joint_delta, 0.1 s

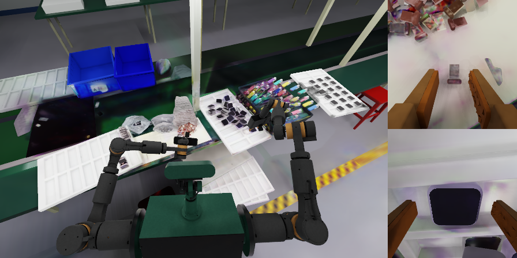R joints 46 84 61 40 32 66 135, 639 -458 41, 11 3 -99, -31 95 0, 59. L joints -43 99 25 -81 -71 62 -91, 567 13 26, 57 -8 -81, -15 -99 -1, 23. Camera -97 -4 1001, 62 -2 -79, -4 -100 0

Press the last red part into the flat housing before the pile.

R495500499495500502502499 L503498501498503497497499
